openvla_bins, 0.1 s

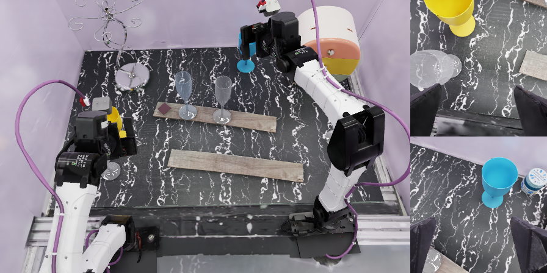R 160 -300 942, -32 -57 75, 93 -33 15, 90. L -253 22 835, -9 -29 95, 99 -15 4, 90. Camera 962, -3 -47 -88

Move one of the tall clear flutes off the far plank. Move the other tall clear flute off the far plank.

125 133 123 127 127 126 255 133 123 129 130 130 132 255
